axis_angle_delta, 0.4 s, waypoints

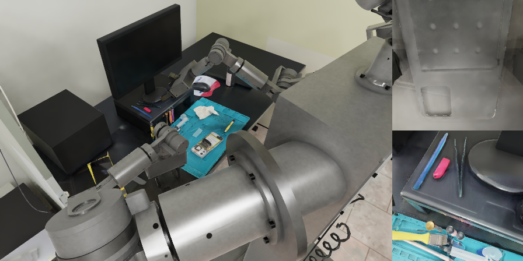R 664 -23 220, 58 40 -71, 57 -82 0, 95. L 398 177 15, 0 0 -100, -19 -98 0, 84. Camera -153 475 958, 53 -44 -72, -63 -78 1

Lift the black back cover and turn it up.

right position: 0.0 0.0 0.0; rotation: 0.71 -0.68 0.19 0.1; gripper: 9.6
left position: -0.1 0.2 -0.7; rotation: -0.07 0.03 1.00 0.4; gripper: 8.2
